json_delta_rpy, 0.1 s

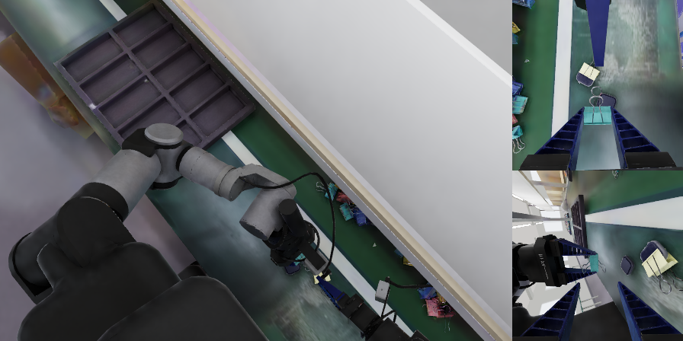R 291 -119 108, 0 94 -35, 0 -35 -94, 59. L 290 -43 95, 2 -50 -86, -100 -3 0, 42. Camera 183 8 1015, 18 22 -96, 76 -65 0

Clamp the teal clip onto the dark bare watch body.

{"right": {"grip": 0.55}, "left": {"position": {"x": 0.4, "y": -3.2, "z": 0.4}, "grip": 0.34}}
